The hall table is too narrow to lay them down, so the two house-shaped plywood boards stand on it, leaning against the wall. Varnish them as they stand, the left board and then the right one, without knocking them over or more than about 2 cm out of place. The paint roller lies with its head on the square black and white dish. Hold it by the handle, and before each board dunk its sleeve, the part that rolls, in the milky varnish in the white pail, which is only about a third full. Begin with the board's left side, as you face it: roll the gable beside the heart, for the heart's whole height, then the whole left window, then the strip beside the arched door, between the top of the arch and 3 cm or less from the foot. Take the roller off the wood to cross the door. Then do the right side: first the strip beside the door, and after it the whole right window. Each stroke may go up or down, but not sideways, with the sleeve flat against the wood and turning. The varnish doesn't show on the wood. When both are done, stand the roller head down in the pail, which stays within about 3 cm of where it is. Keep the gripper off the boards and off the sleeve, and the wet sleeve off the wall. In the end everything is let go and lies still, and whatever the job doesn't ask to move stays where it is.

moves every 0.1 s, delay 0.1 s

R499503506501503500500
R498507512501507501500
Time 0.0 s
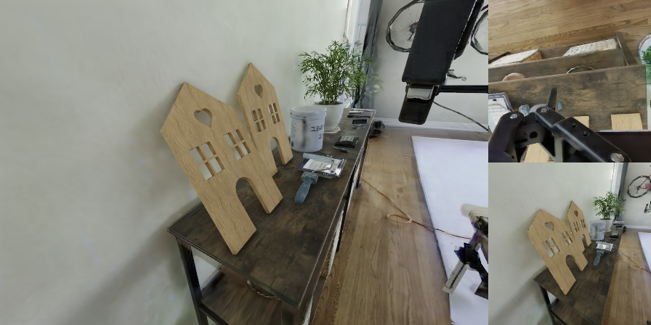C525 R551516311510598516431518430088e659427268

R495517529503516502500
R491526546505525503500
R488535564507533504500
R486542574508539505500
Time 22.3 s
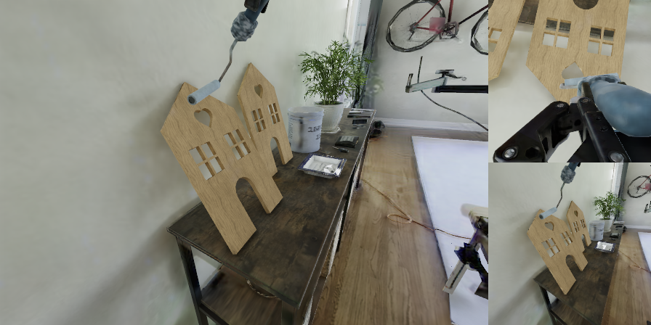C525 R505480344463589528454509412030e634425269

R461516508497507503490
R469512519499504501490
R480506521
R488501518
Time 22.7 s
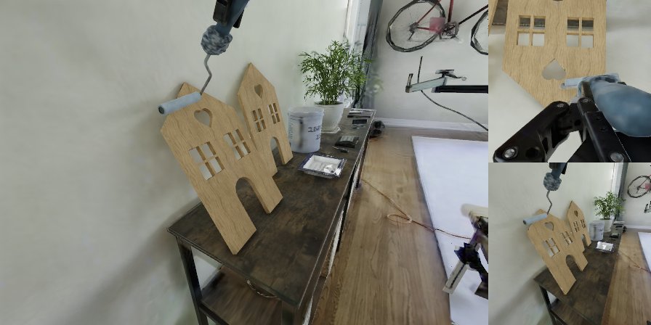C525 R495485340461588526447502415030e630425274

R493499515
R496498512503501498490
R497498512503501498490
R498498512503500498490
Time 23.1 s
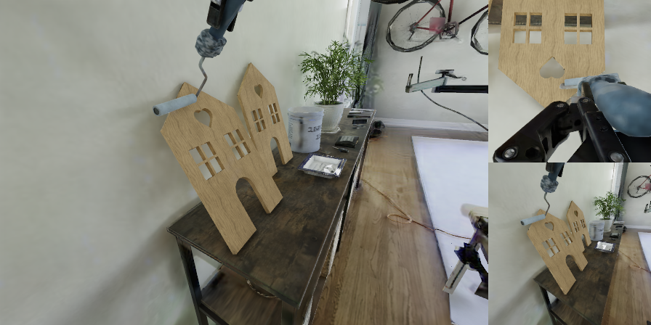C525 R493485342460588526447500415030e628425277

R499499511502500498490
R499500508
R500501504
hold
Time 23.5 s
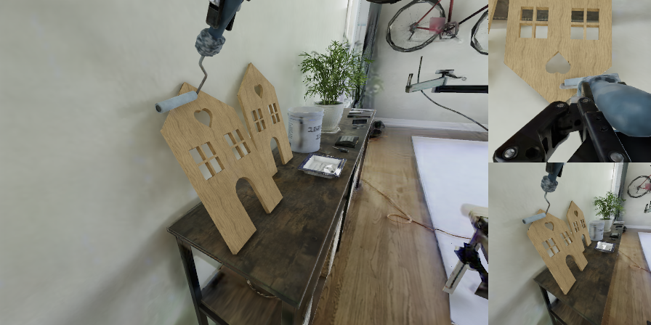C525 R492485345461588528447503416030e627425279

R502501498
R502500498
R502500498
R502500499
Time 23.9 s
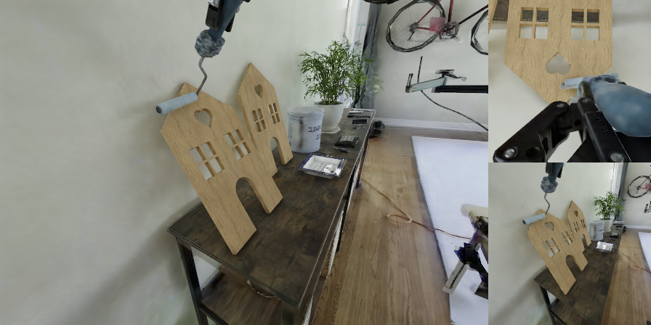C525 R492485345461588527447503415030e627425279

hold
hold
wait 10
R500502501498503501490
R498503502496506503490
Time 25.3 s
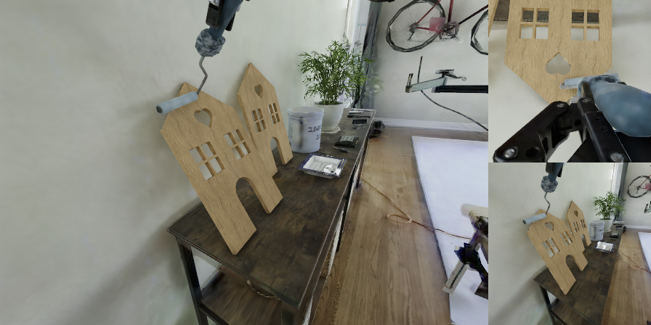C525 R492485345462588527446503416030e627425279

R495504503493509505490
R493505504491511506490
R490506504492508506490
R488507505494504505490
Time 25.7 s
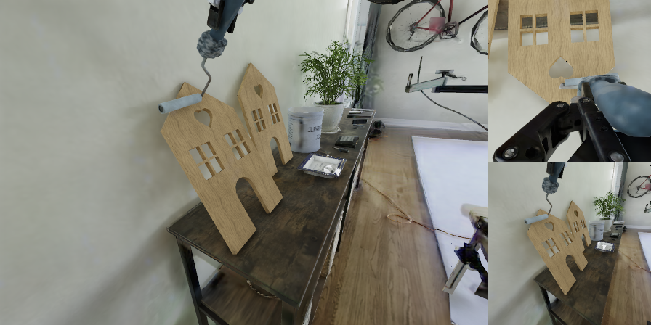C525 R493485345462588527439498421030e627425279

R486506504496501504490
R486506504497500503490
R486504503498500503490
R486502503499499503490
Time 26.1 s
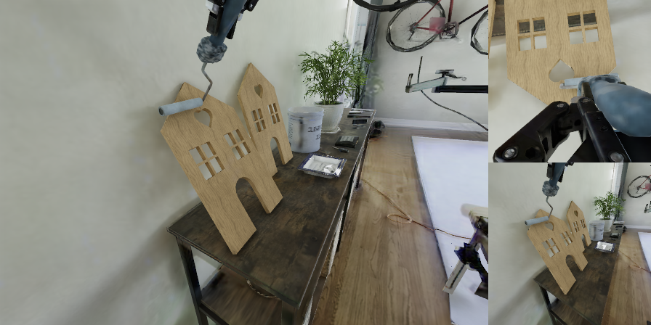C525 R492487346462589525436494423030e626425281

R487500503499499503490
R488500503
R489499503
R489499502
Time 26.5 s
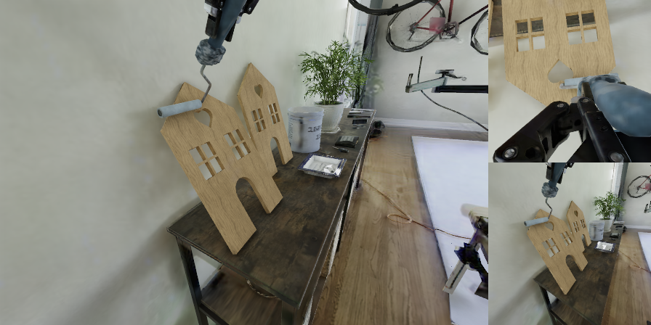C525 R492488346461589525436494423030e626425282

R489499502
R490499502
R493499502
R495499501
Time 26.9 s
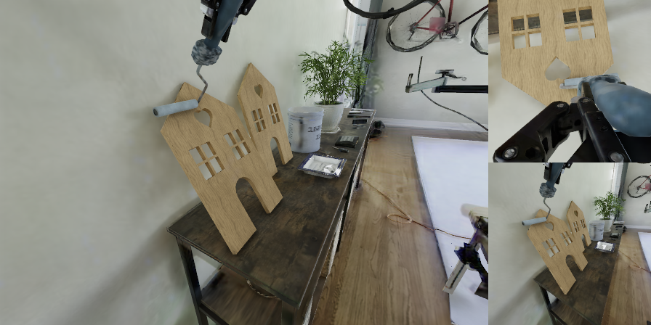C525 R490488347460588524437492423030e625425283

R497499500
R498500500
hold
hold
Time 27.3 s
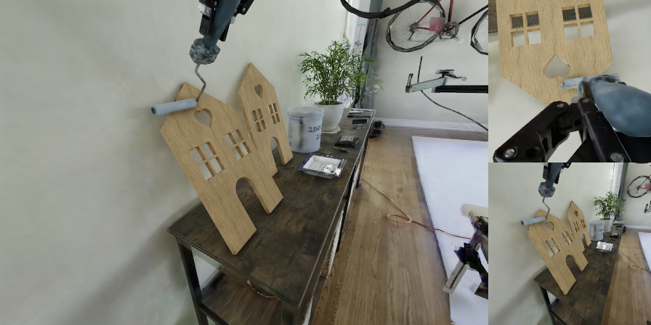C525 R489487347459588524437492423030e625425284

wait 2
R500502498
R501504497500500499490
R504510495499500498490
R507515492498500497490
R511521491497500496490
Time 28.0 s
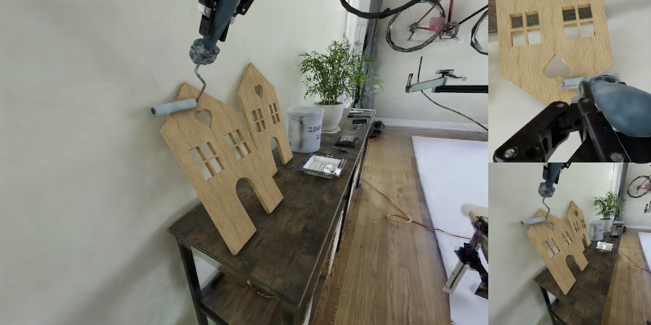C525 R489488347459588524437492423030e625425284

R515527488496500494490
R518532487496500494490
R519535486495500493490
R520534486495500494490
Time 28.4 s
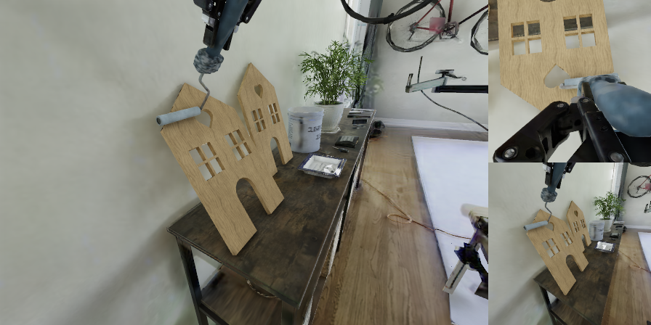C525 R491492345463590523437493423030e625425284

R519532487495500494490
R520533486494501494490
R520533486494501494490
R519531487495501494490
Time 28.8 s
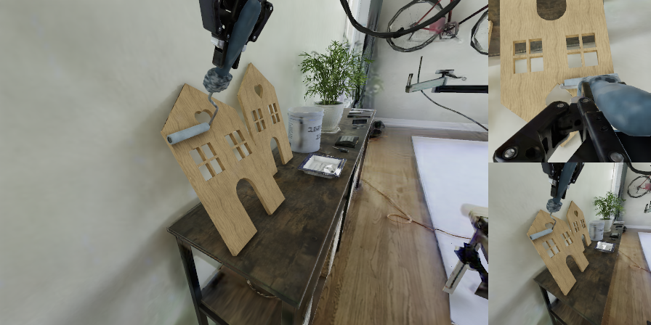C525 R494499343467592520436494423030e625425284

R519531487495501494490
R520532487495501494490
R520534487494501494490
R519533488494501494490
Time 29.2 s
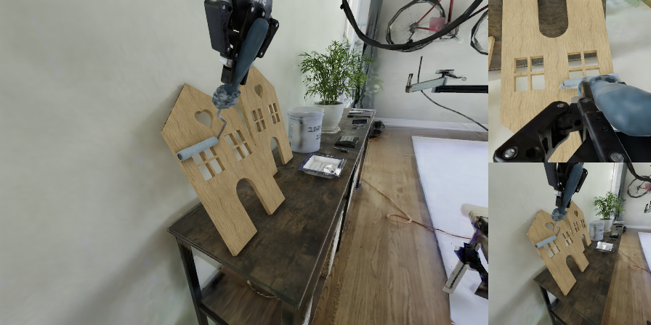C525 R497506341471594517436495423030e625425284

R518531488495501494490
R517530488495501495490
R518532487495501494490
R518533488495501494490
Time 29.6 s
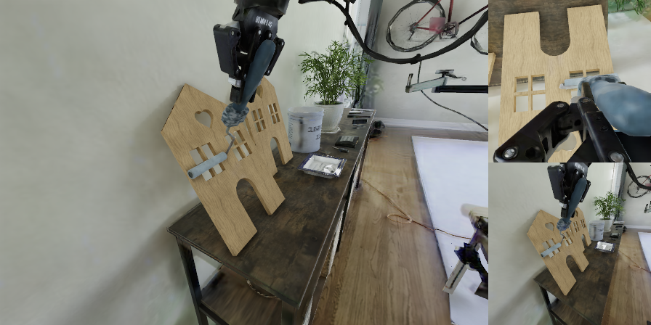C525 R500514339476596514436495423030e624425286

R517531489496501494490
R517530489496501494490
R516530490497501494490
R517529490497501494490
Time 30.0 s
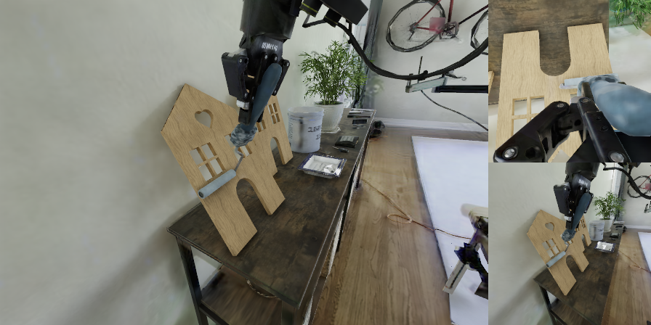C525 R503521336480598510435495424030e623425288

R517530491497501494490
R516531492497501494490
R514531494497501494490
R514531494497501494490
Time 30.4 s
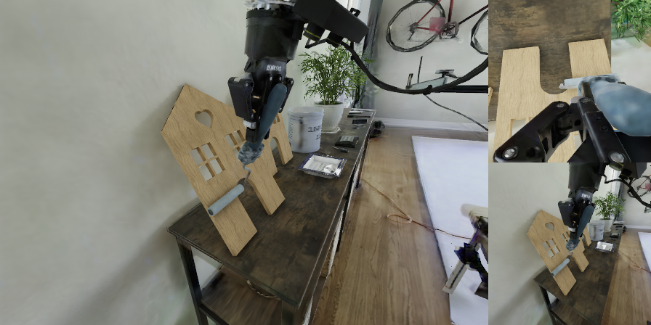C525 R506529334485599506435495424030e622425292

R515530493497501494490
R516529493498501495490
R516527493498500495490
R514523494499500496490
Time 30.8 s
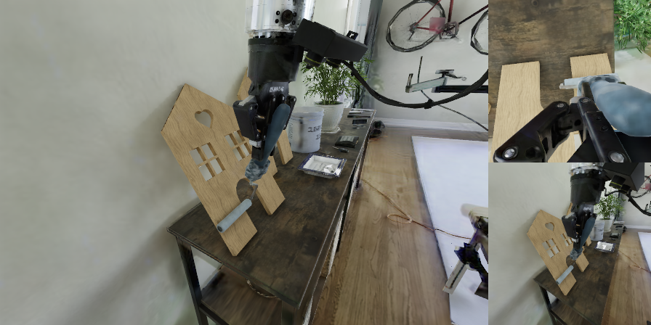C525 R508536332490599503434495425030e620426296

R513519495499500496490
R512516496500501497490
R511515496
R511514497500501497490
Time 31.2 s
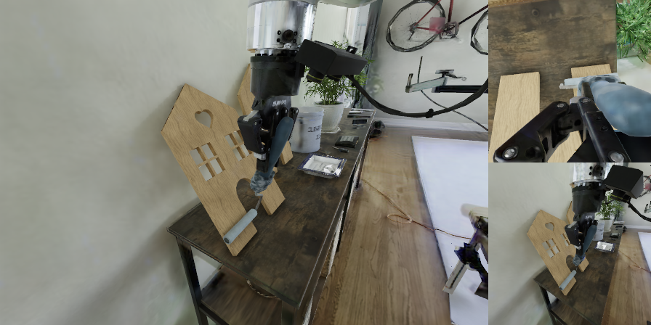C525 R510541331492600501435495425030e619427299

R510512497
R510512498
R511511497
R510509498
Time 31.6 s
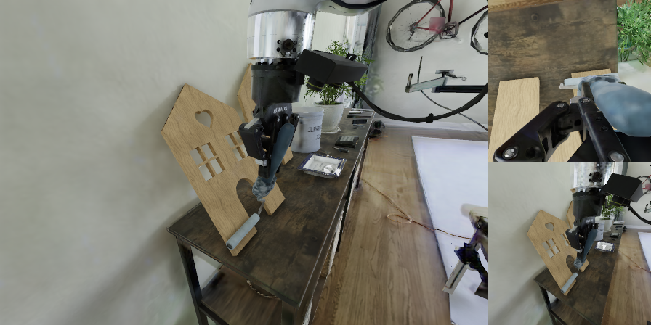C525 R510543330494600499434495425030e619427301

R510508498
R509506499
R508506499
R500500500500500500490
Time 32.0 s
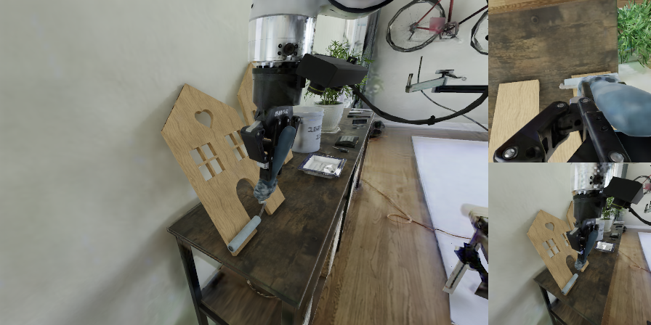C525 R511544330494600499434495425030e619427301

hold
hold
hold
hold
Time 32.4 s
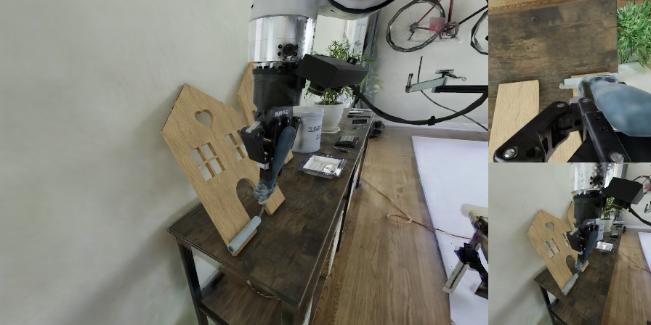C525 R511544330494600499434495425030e619427301

hold
hold
hold
R505492499501500501490
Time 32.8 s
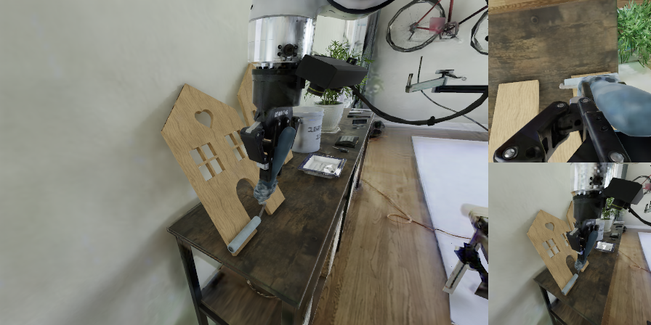C525 R511544330494600499434496425030e619427301

R509484498501501502490
R523476510502501503490
R539470522504501503490
R554477541505500501490
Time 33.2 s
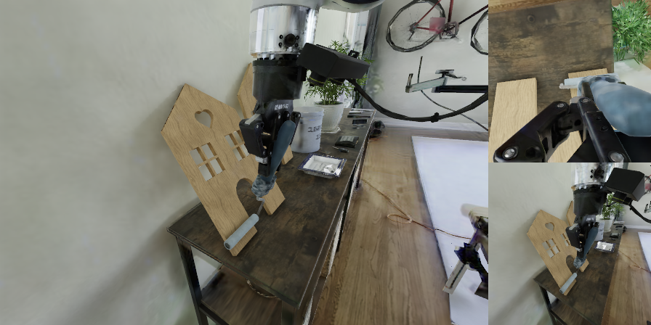C525 R511541331491600498434492426030e620427298

R563486552505500499490
R565498557503500497490
R563507556501500497490
R549520542498500495490
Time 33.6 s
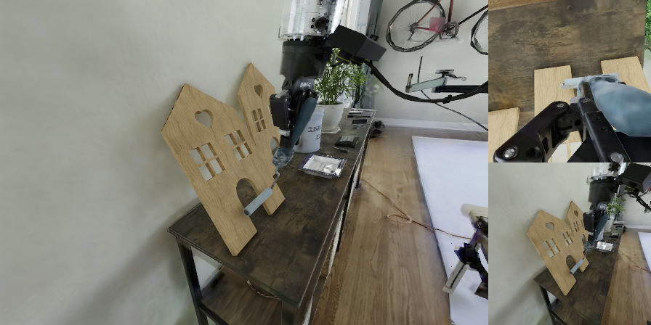C525 R524536347489599502433494426030e625425289

R536529528497499495490
R519529514497499495490
R507526507498498496490
R501519504499498497490
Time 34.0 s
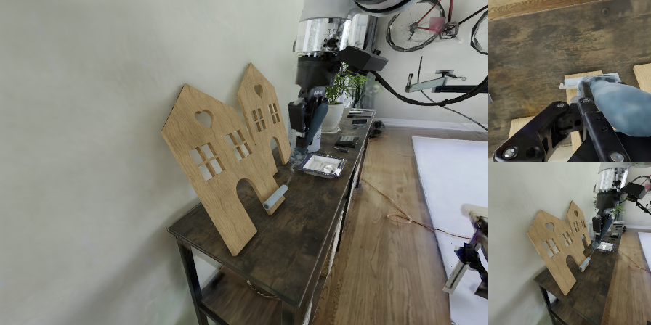C525 R533542357492600501433495426030e625425293

R499512503
R499506502
R500502502
hold
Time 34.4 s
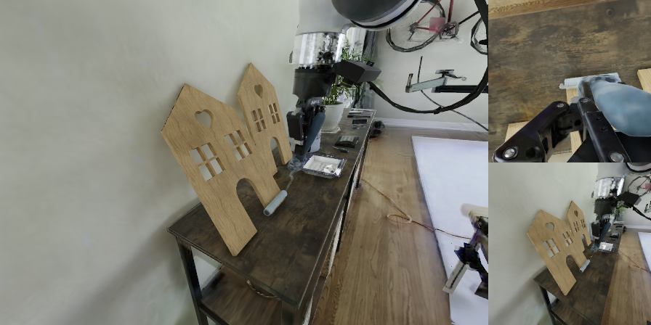C525 R532545358493600500434495425030e624426298

hold
hold
R500499501
R500497502500500500490
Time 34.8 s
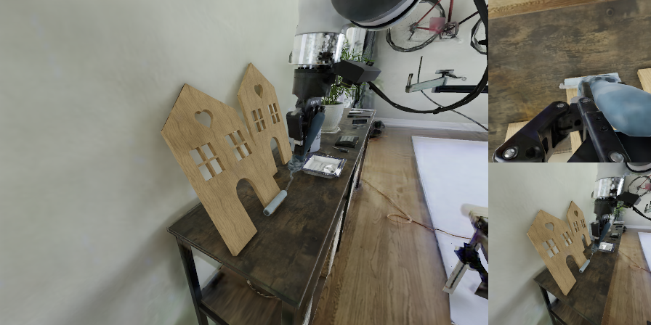C525 R532545358493600500434496425030e624426298

R499490504501500501490
R498484506501499503490
R496478508502499504490
R496472508502498505490
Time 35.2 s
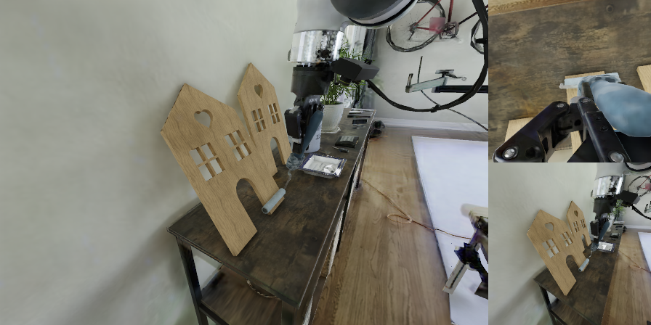C525 R531544359493600501434496425030e624425297

R495468508502498506490
R496466508502498506490
R495466508503498506490
R496467507503498506490
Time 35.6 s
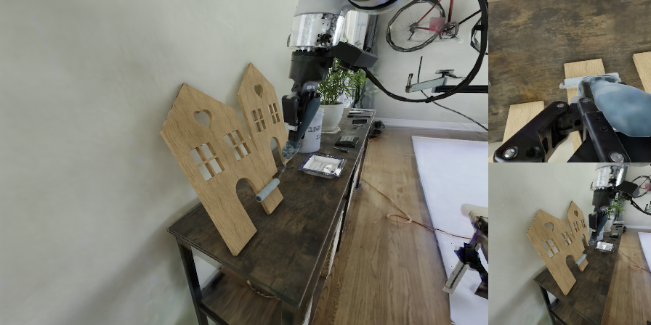C525 R529537362488599503435495424030e625425295

R496469505502499506490
R494469505502499506490
R494470505502499506490
R493470504502499506490
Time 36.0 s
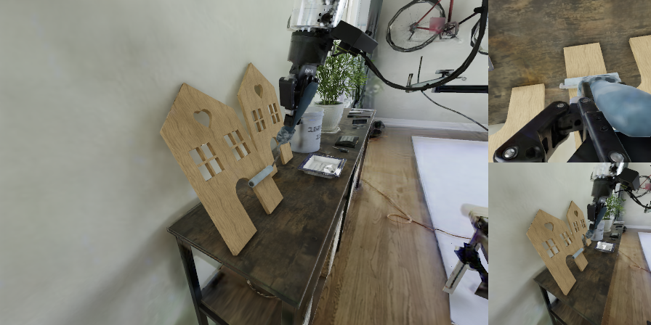C525 R527529364484598506435494424030e626424291

R493471504502499506490
R492470504503499506490
R491471504503499506490
R490472503503499506490
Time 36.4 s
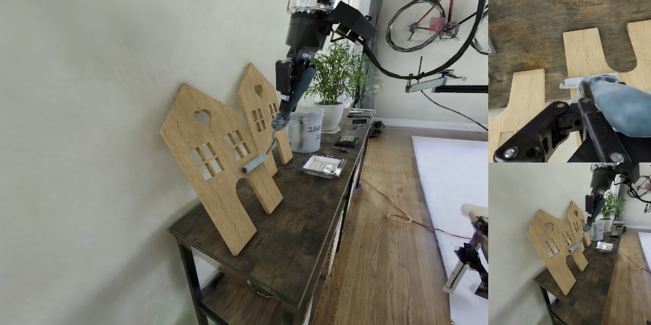C525 R524522366480597509435494424030e627424289

R489471504502499506490
R489472504502499506490
R489472504502499507490
R489472504502498507490
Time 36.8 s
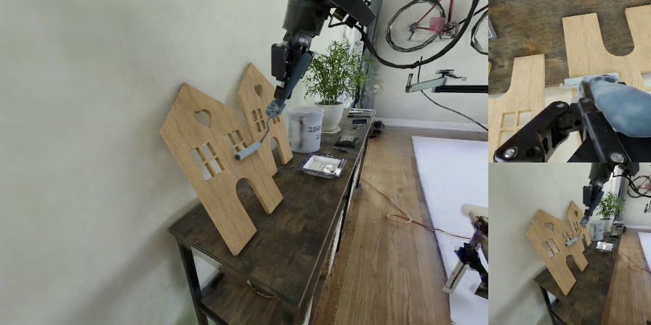C525 R521515369476596513435494424030e628424287

R489472504502498507490
R488473503502498507490
R487471504503499507490
R487471504503499507490
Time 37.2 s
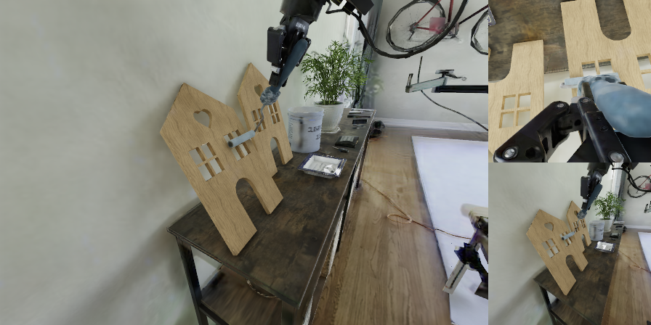C525 R519508371472595515436493424030e628424286

R488474503502499507490
R489476503502499507490
R490481502501499506490
R492485500501498505490
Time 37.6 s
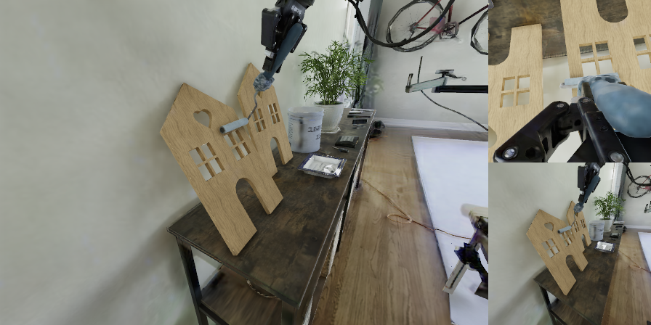C525 R516501373468593518436493424030e628424286

R495491498500498504490
R496496498500498503490
R496499498500498503490
R496502498
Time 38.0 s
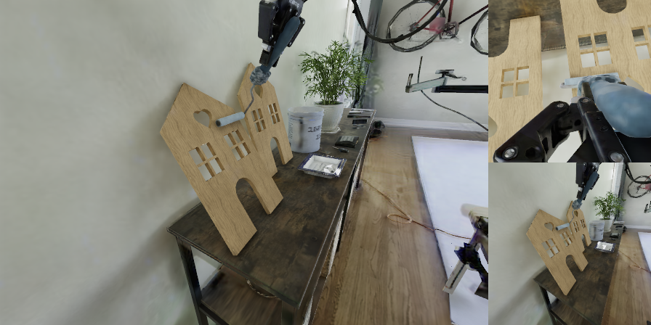C525 R514498374466592519436492424030e628424286

R500500500500500500490
hold
hold
hold
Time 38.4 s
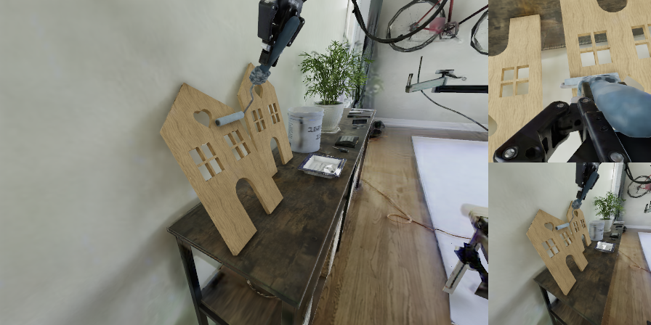C525 R514498374466592520436492423030e628424286

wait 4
R504496497
R508492495
R522481492
R535471489501500501490
R550471504500503500490
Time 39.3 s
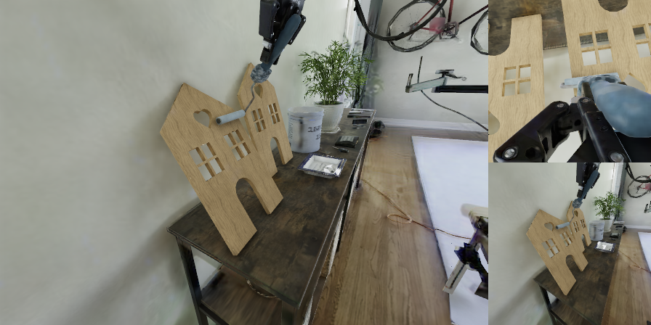C525 R516496374466592520435492424030e629424285

R560475518499505500490
R562490536498508499490
R558502548497509499490
R553510556496509498490
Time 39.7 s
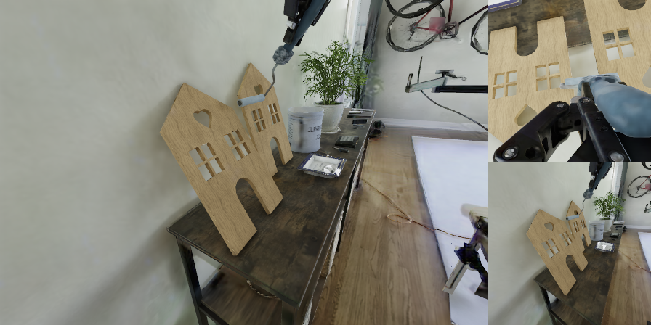C525 R531488383467592523430493429030e633424280

R549514560496509498490
R545513563496509497490
R541510566496509498490
R539508567496509498490
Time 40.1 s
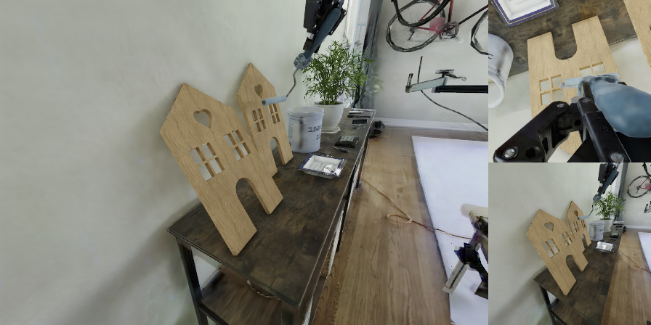C525 R546492402472593525421492439030e632424287

R539508568496510498490
R538508568496511498490
R538508568496511498490
R537507568496512499490
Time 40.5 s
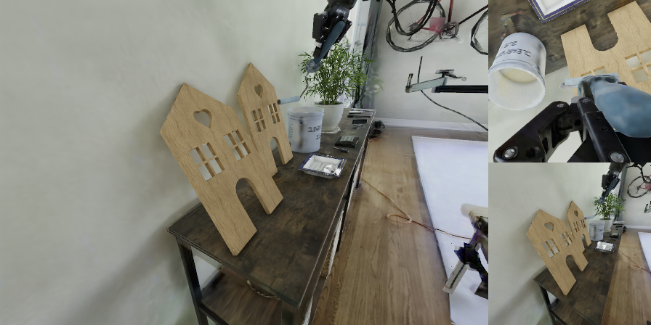C525 R560495423477594526415493448030e631425301

R536507569496512499490
R535506568497511499490
R533506567497511499490
R528505558497509500490
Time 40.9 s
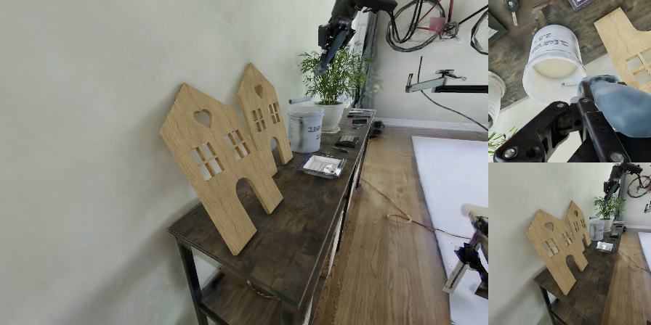C525 R573498444482594527409494460030e631429315

R523504550497508500490
R515501535497506500490
R509498524498504500490
R502496512
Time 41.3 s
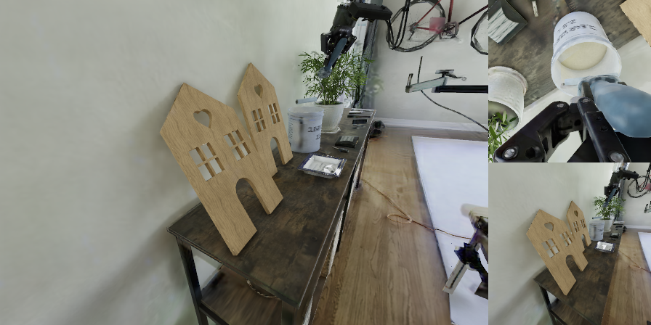C525 R581501459485595528406494468030e631434327

R500495504
R499494498
R499495496
R499495495
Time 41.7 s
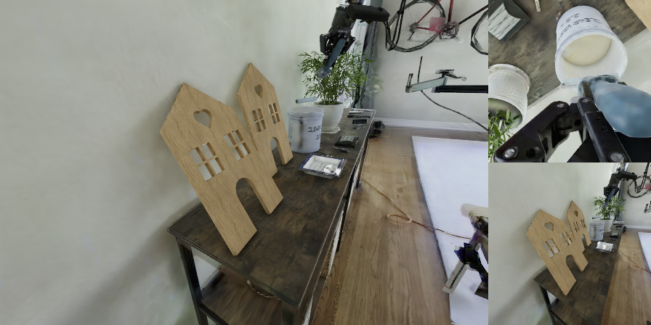C525 R581501462485595528405494469030e631436330

R499496495
R499496496
R499497497
R498498497
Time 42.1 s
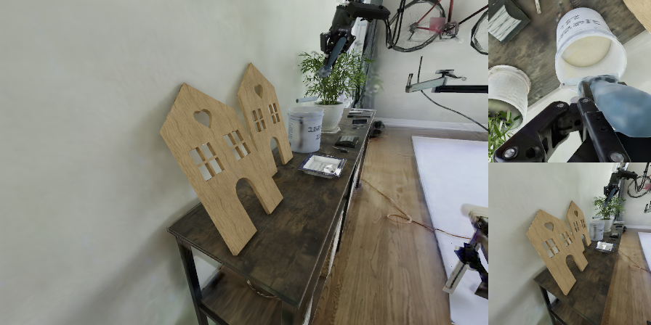C525 R582500462485595527405494469030e631436330

R498499498
R499500498
hold
hold
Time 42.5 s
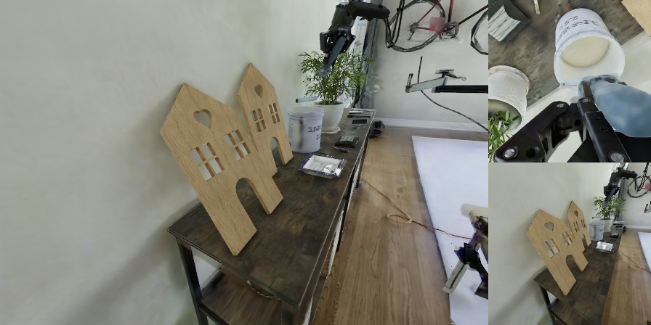C525 R581500461485595527405494469030e631436330

hold
R499504499499500500490
R497508499498500499490
R494520503496500499490
R491531507494500498490
R489541515493500497490
R488546522493500496490
